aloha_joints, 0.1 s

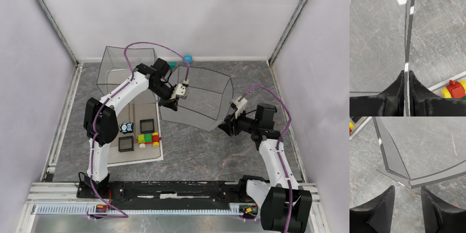R joints -5 59 36 -19 -48 -27, 267 -210 145, 56 70 -44, 74 -66 -11, 38. L joints -31 120 109 -65 44 69, 336 -7 144, -21 -70 -69, -96 27 2, 4. Camera -167 -24 966, 49 2 -87, 3 -100 -1
[-0.543, 2.094, 1.911, -1.128, 0.773, 1.198, 0.05, -0.091, 1.025, 0.625, -0.337, -0.841, -0.471, 0.44]

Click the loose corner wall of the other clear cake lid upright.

[-0.543, 2.094, 1.911, -1.128, 0.773, 1.199, 0.00, -0.013, 0.942, 0.580, -0.189, -0.640, -0.238, 0.45]
